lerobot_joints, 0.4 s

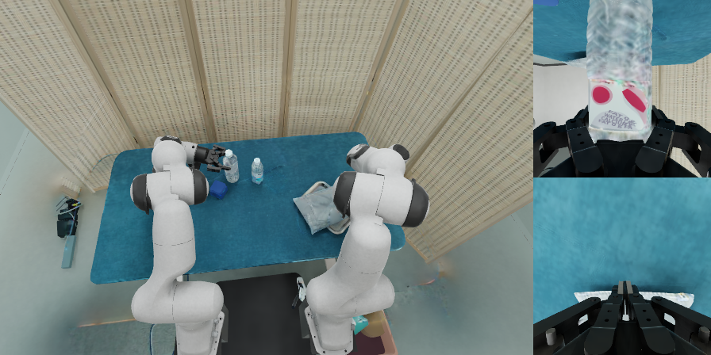R joints 2 17 -27 -130 34 148 -30, 509 -480 105, 18 10 -98, -91 -37 -20, 1. L joints -1 48 17 -87 -75 77 -84, 624 134 167, -17 -96 -22, 98 -17 1, 60. Camera -158 12 1217, 55 -4 -84, -5 -100 1
{"right_j1.pos": 1.6, "right_j2.pos": 16.7, "right_j3.pos": -26.8, "right_j4.pos": -130.1, "right_j5.pos": 33.6, "right_j6.pos": 148.2, "right_j7.pos": -29.8, "right_grip.pos": 2, "left_j1.pos": -1.0, "left_j2.pos": 47.9, "left_j3.pos": 17.2, "left_j4.pos": -87.3, "left_j5.pos": -75.4, "left_j6.pos": 76.5, "left_j7.pos": -84.2, "left_grip.pos": 71}

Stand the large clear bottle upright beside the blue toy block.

{"right_j1.pos": 1.6, "right_j2.pos": 16.7, "right_j3.pos": -26.8, "right_j4.pos": -130.1, "right_j5.pos": 33.6, "right_j6.pos": 148.2, "right_j7.pos": -29.8, "right_grip.pos": 0, "left_j1.pos": -0.4, "left_j2.pos": 50.1, "left_j3.pos": 16.5, "left_j4.pos": -85.5, "left_j5.pos": -75.8, "left_j6.pos": 76.2, "left_j7.pos": -84.8, "left_grip.pos": 24}
